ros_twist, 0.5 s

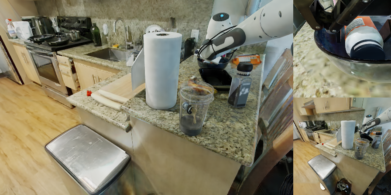R 803 -303 35, 34 -45 -83, -93 -31 -21, 64. Camera 259 585 378, 69 -50 -52, -60 -80 -2

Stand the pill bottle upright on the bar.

twist: {linear: {x: 0.000, y: 0.001, z: 0.000}, angular: {x: 0.01, y: 0.01, z: 0.00}}
gripper: {position: 0.020}
